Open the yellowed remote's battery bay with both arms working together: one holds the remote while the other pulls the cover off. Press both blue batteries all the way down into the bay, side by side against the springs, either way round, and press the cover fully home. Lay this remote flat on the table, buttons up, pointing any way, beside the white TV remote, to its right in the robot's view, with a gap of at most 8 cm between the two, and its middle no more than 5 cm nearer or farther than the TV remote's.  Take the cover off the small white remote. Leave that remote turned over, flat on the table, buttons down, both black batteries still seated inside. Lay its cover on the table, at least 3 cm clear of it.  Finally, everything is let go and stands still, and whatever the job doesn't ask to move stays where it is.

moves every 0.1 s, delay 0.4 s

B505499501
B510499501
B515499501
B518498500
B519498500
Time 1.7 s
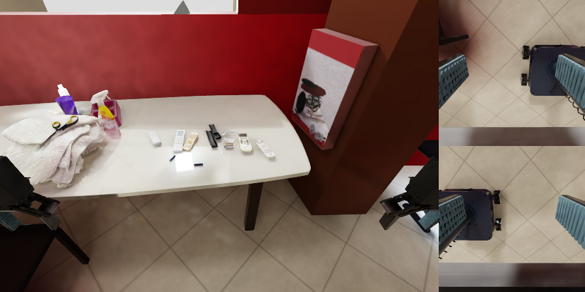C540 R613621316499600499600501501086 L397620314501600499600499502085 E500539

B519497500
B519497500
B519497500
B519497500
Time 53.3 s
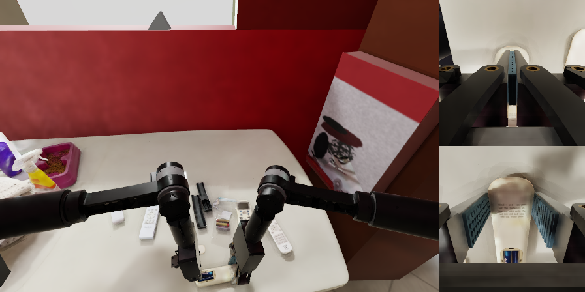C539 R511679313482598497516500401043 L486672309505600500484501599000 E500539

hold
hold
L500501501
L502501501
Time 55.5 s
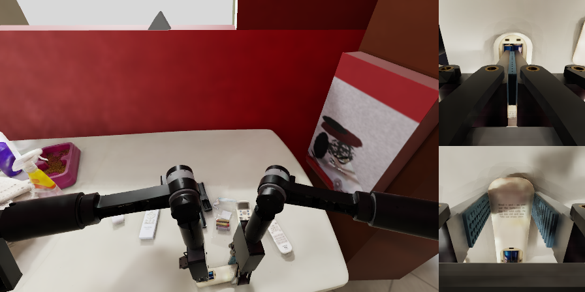C539 R511679313482598497516500401043 L489675309505600500484501599000 E500539

L500502500
L500502500
L500502500
L500500500
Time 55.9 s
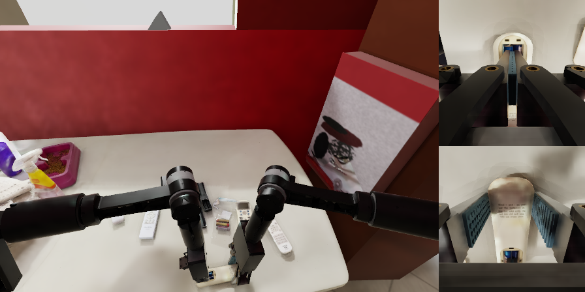C539 R511679313482598497516500401043 L489676309505600500484501599000 E500539

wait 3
L498483505
L496466509
L489470529500500503540
L482480546500500505540
L482493547500499505539
L485502540499499505519
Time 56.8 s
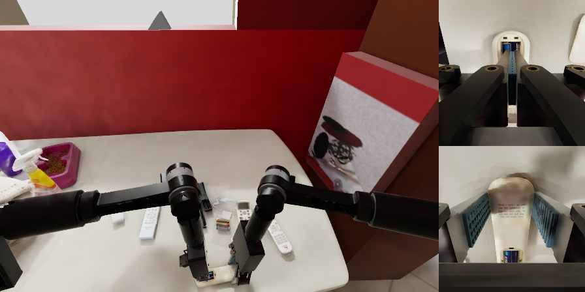C539 R511679313482598497516500401043 L488670311505600500484501599000 E500539

L491511522499499503505
L497515507
L499510500
L500503500
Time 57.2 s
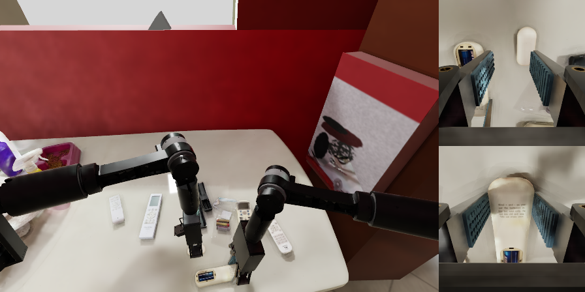C539 R511679313482598497516500401043 L481666329498600500484500599042 E500539

hold
hold
hold
hold
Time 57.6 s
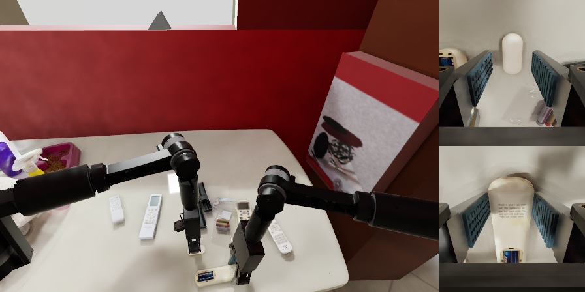C539 R511679313482598497516500401043 L480669331497600499483500599042 E500539

L501517500
L502533500
L501527499
L500514499
L500506499
L500503499
L500501500500501500480
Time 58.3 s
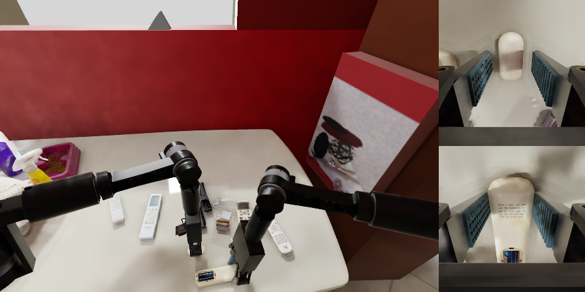C539 R511679313482598497516500401043 L480678331497600499483501599042 E500539

L500500500500501500480
L500500500500500500486
L500500500500500500495
L500500500500500500495
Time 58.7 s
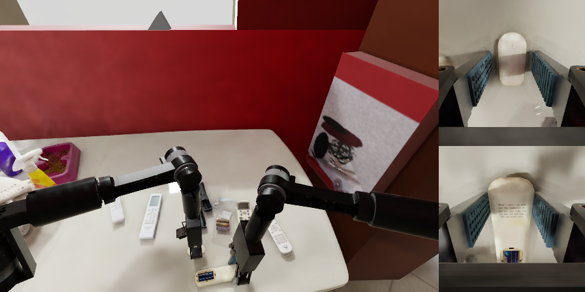C539 R511679313482598497516500401043 L480680331497600499484500599037 E500539

L500500500500500500495
L500500500500500500505
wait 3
L502481496
L503462493
L510462476501500497500
L516470461501500495500
L518491454501500494500
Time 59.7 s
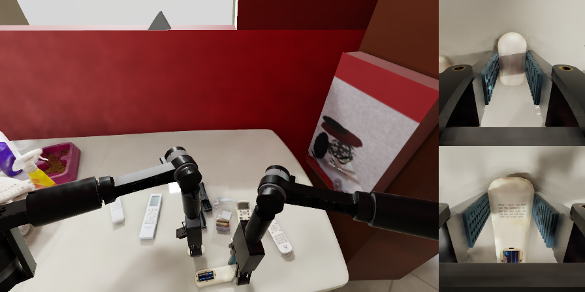C539 R511679313482598497516500401043 L481677331497600499484500599028 E500539

L518508454501500494500
L511516472500501497500
L503518493
L500511500
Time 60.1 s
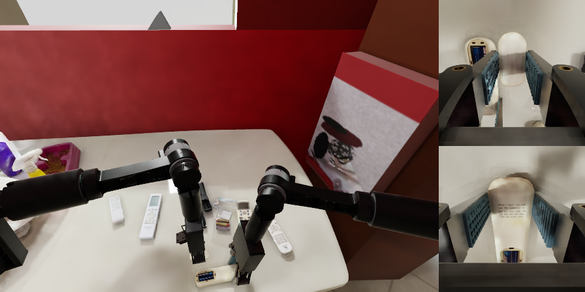C539 R511679313482598497516500401043 L487666317503600501483500599028 E500539

L500503499
hold
hold
L500501500
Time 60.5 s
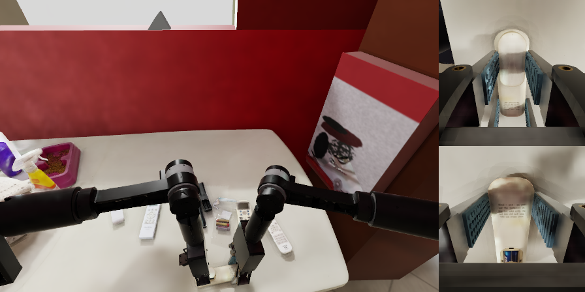C539 R511679313482598497516500401043 L489672309506600500484501599028 E500539

L500502501
L501502501
L501503500
L500503500
L500502500
L500502501
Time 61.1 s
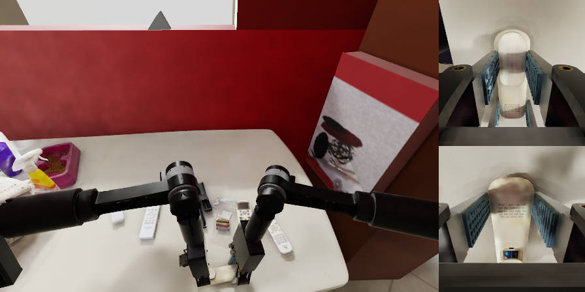C539 R511679313482598497516500401043 L489672310506600500484500599028 E500539

L501503501
hold
L500501499
L500502500
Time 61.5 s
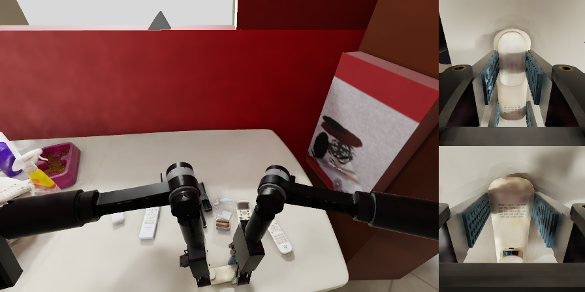C539 R511679313482598497516500401043 L489673310506600500484500599028 E500539

L500502500
L500502500
L500502500
L500502500
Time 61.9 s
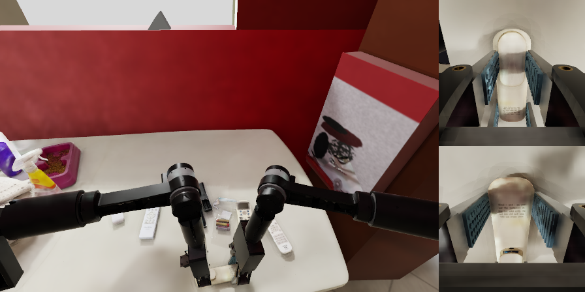C539 R511679313482598497516500401043 L489674310505600500484501599028 E500539

L500502500
L500502500
L501503500
L501502500
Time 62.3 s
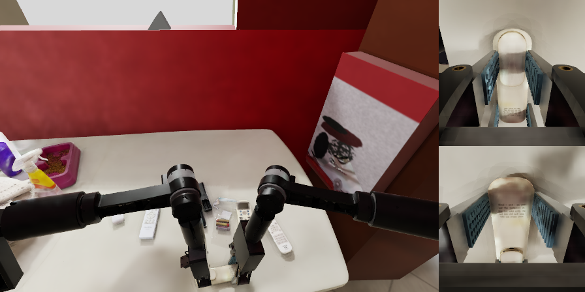C539 R511679313482598497516500401043 L489675309506600500484500599028 E500539

L500502500
L500502500
L500500500
hold
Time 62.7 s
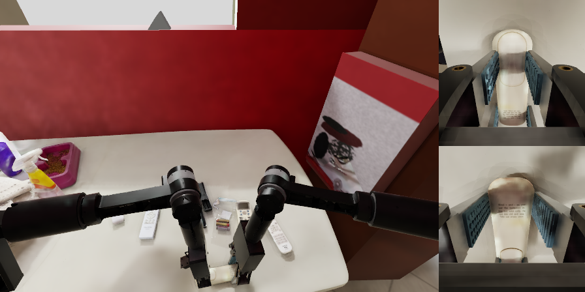C539 R511679313482598497516500401043 L489676310505600500484500599028 E500539

hold
L500499500
L499498500
hold
L500499500500500500531
L500499500500500500531
L500499500500500500524
L500499499500500500506
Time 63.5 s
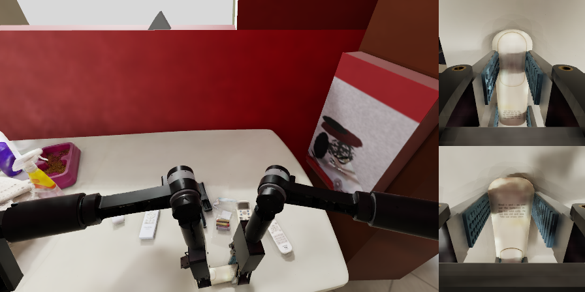C539 R511679313482598497516500401043 L489676310506600500484501599028 E500539

hold
hold
hold
hold
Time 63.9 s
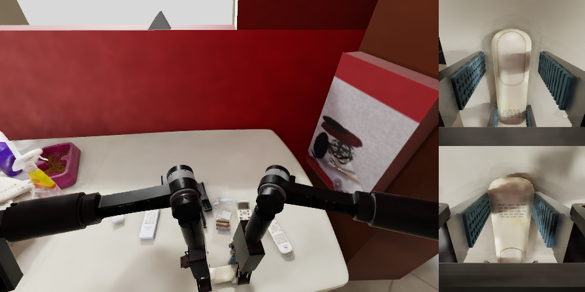C539 R511679313482598497516500401043 L490675310506600501484500599056 E500539

L502504501
L504508501
L503509500
L502509500
L501506500
L500503500
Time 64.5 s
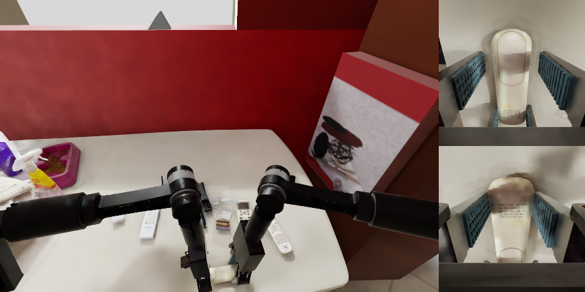C539 R511679313482598497516500401043 L490676310506600501484500599056 E500539

L500501500500500501460
L500500500500500501460
L501500500500500500460
L500500500500500500460
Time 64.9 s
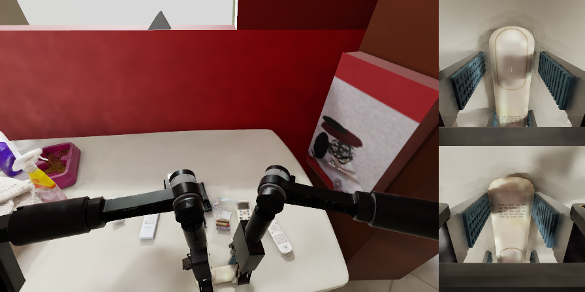C539 R511679313482598497516500401043 L490679310506600501484500599056 E500539

L500500500500500500460
L500500500500500500460
hold
hold
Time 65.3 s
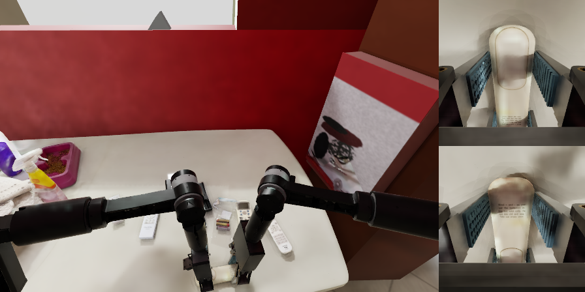C539 R511679313482598497516500401043 L491679310505600501484500599043 E500539

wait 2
R500500500500500500520
R500501500500500500520
R500501500500500500519
R500500500500500500509
hold
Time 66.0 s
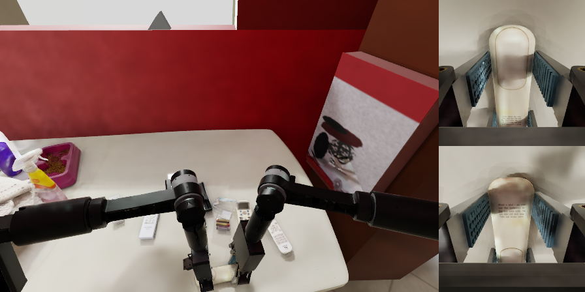C539 R511679313482598497516500401043 L491679310505600501484500599043 E500539

hold
hold
R509483501
R518466502
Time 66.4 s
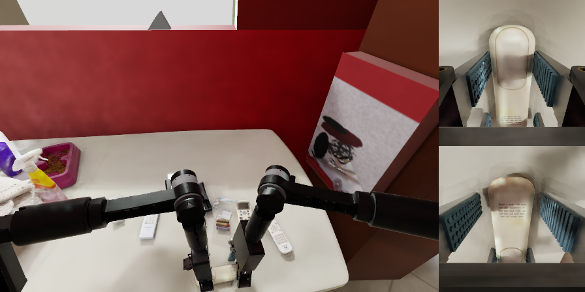C539 R511679313482598497516500401060 L491679310505600501484500599043 E500539

R521449511500502507500 L495483500500500498490
R518438516500503515500 L490467500500500496490
R517434522499504519500 L493460505501501487490
R515433523499504520500 L498457509501502479490
R513433523499505521500 L501458513501501473490
R512433522499505522500 L504461514501501470490
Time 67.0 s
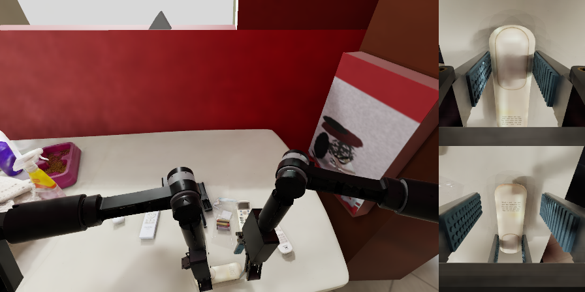C539 R517660315471596496516501401060 L489673310508600500484501599043 E500539

R505433520498505523500 L504462514501500469490
R498433516497505525500 L504462514501500469490
R488434510497505527500 L504462515500500469490
R481434507497505528500 L504462515500499469490
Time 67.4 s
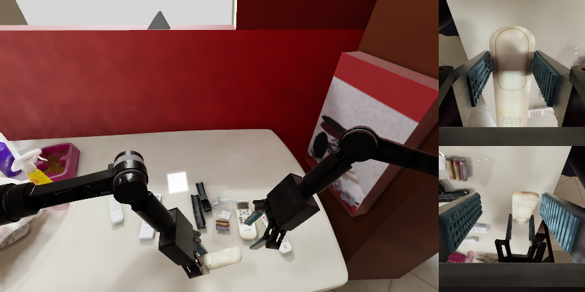C539 R522632324443582497511504401060 L491655314544590501491504599043 E500539

R477440504497504527500 L504463514500499470490
R476446502496503526500 L504463513499499470490
R482461500497502519500 L505462513499499469490
R488474501498502513500 L506461513500499468490
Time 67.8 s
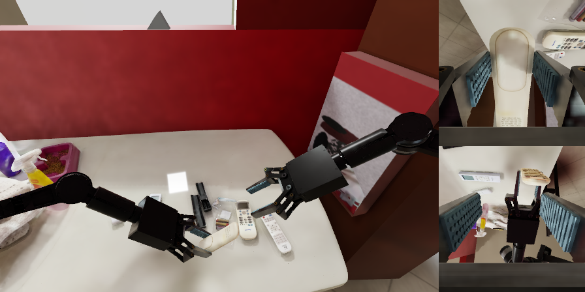C539 R517603328416554499504504400060 L494638318580560500497504600043 E500539

R494488501499501506500 L506461512500500469490
R499497500 L506461511500500469490
L506464511501500471490
L506467510501501474490
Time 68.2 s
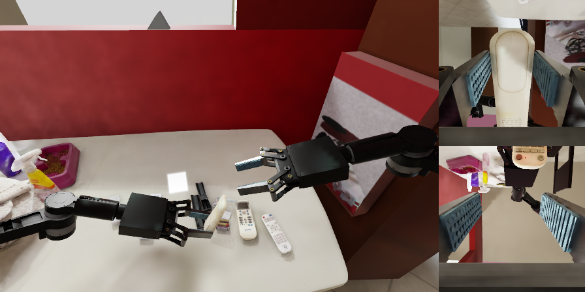C539 R509585329404527500500502400060 L496622324598519501499502600043 E500539

L505475506500501481490
L503483504500501487490
L501492502500500493490
L501498500
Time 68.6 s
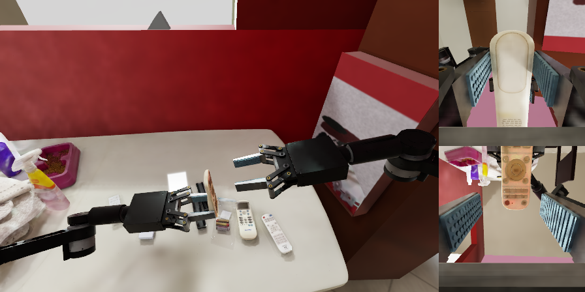C539 R508585329403526501500501400060 L498607328597477500500500600043 E500539

hold
hold
hold
R480503501
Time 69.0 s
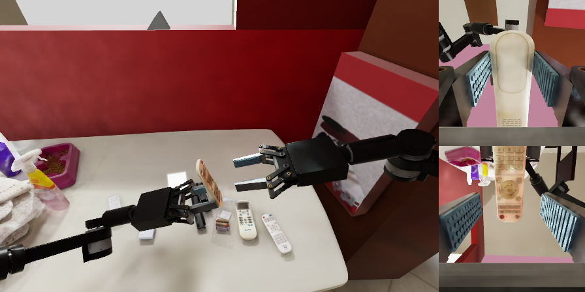C539 R508585329403526501499501400060 L499603330594466500500500600043 E500539

R461506502
R463507500
R473506499
R482504499
R488503499
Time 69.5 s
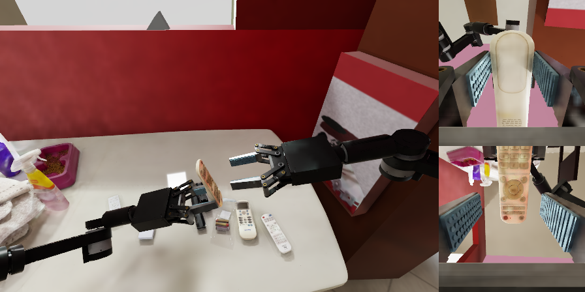C539 R501586330403526501499501400060 L499603330594466500500500600043 E500539

R494502500
R497501500
R499500500500500500460
R500500500500500500460
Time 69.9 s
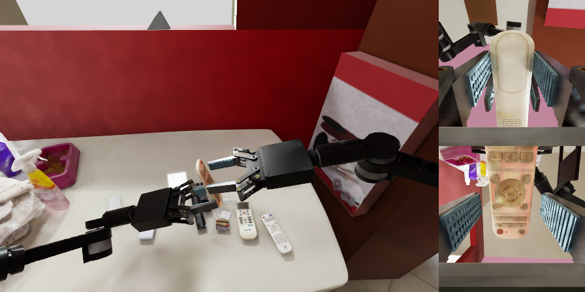C539 R493588330403526501499501400060 L499603330594466500500500600043 E500539

R500500500500500500460
R500500500500500500460
R500500500500500500460
R500500500500500500460
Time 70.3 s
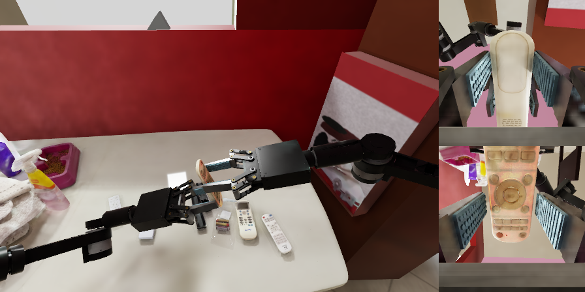C539 R492588330403526501500501400043 L499603330594466500500500600043 E500539

hold
hold
hold
hold
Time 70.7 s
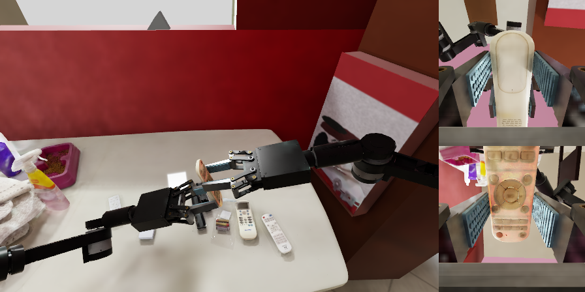C539 R492588330403526501500501400043 L499603330594466500500500600043 E500539

L500500500500500500514
L500500500500500500514
L500500500500500500513
L500500500500500500508
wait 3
R516499501501499499490 L483506502501500502500
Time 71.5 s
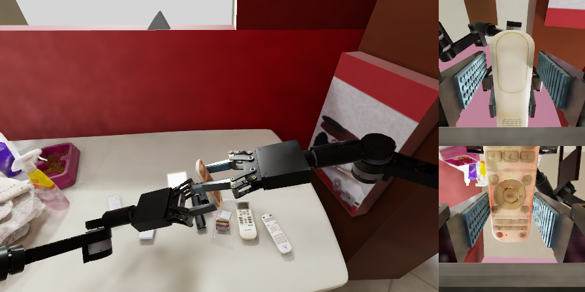C539 R492588330403526501500501400043 L499603330594466500500500600054 E500539

R533498501503498498490 L467513503502500504500
R543519505513494489490 L453522514510500517500
R546540507523489481490 L446527521516500529500
R547547508526486478490 L442529527519499532500
R547547507526485478490 L442528526519500532500
R546548507525483479490 L442528527519502533500
